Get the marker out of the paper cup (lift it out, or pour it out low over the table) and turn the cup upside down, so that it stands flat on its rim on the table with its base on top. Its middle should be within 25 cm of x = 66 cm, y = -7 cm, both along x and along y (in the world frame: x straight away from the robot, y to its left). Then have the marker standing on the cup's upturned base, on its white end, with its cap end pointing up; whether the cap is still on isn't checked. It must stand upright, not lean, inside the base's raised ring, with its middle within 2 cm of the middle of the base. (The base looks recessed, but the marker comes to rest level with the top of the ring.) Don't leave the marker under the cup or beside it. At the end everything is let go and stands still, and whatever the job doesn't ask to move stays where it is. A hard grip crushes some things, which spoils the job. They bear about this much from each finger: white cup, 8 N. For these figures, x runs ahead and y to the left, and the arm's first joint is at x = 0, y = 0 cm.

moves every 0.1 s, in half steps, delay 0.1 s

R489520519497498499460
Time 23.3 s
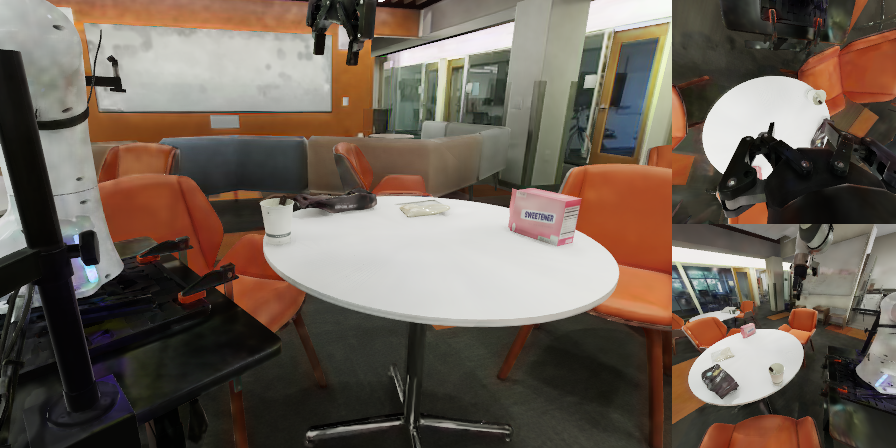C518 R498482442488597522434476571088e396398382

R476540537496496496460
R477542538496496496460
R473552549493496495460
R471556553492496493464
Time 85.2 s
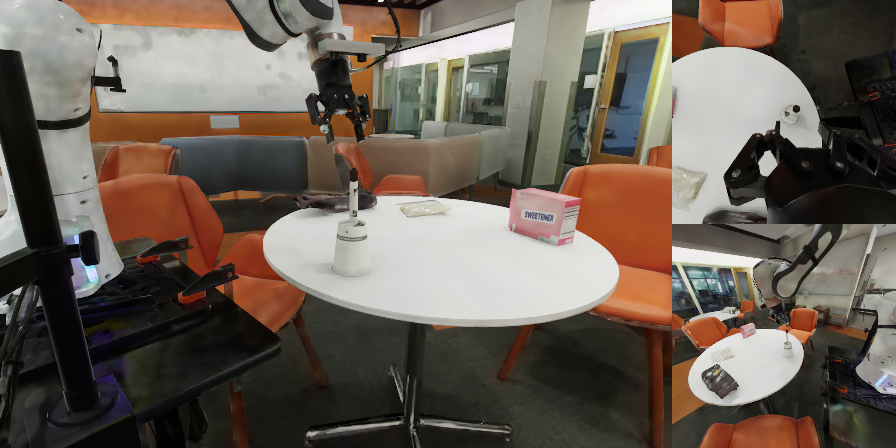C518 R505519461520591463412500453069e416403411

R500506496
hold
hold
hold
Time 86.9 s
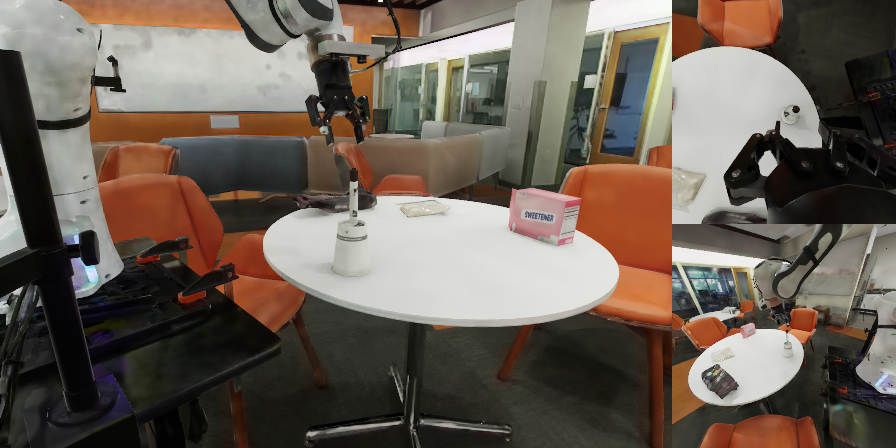C518 R505520460520591463412500453069e416403411

hold
hold
hold
hold
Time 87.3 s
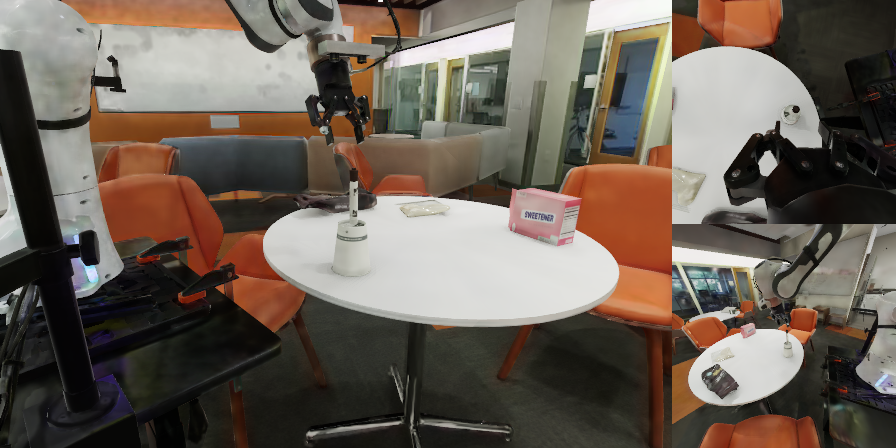C518 R505520460520591463412500453069e416403411

hold
hold
hold
hold
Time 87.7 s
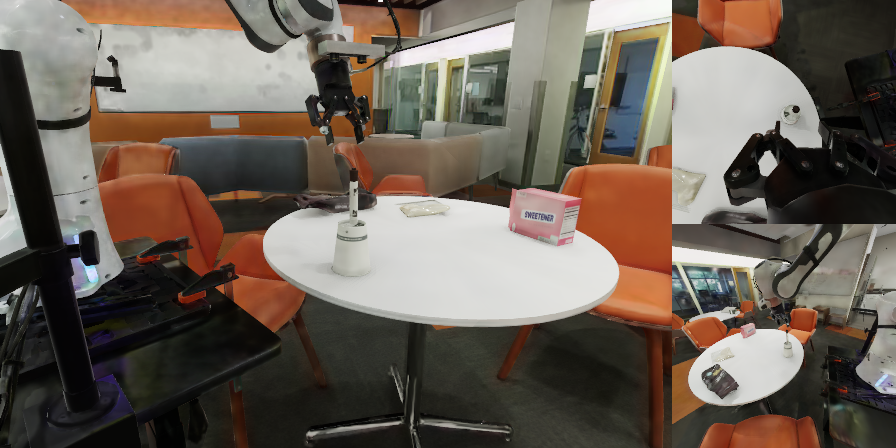C518 R505520460520591463412500453069e416403411

done
